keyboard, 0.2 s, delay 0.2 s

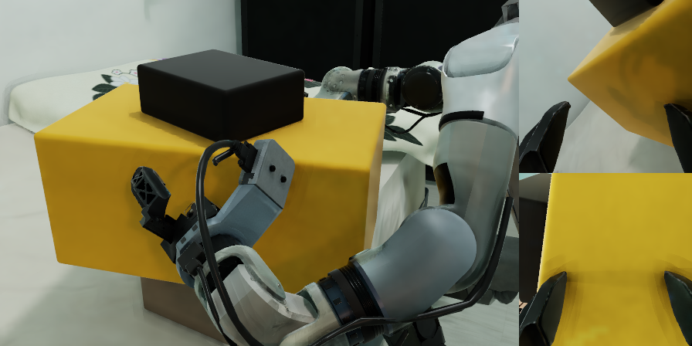R -8 280 741, -65 -8 -76, -19 98 6, 78. L -93 253 507, -46 -13 88, 56 72 41, 77. Camera 941, -1 42 91, 100 2 0

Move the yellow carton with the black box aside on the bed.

R> d14 r3 w35 e2 L> d5 r4 w38 i1 e6 j1
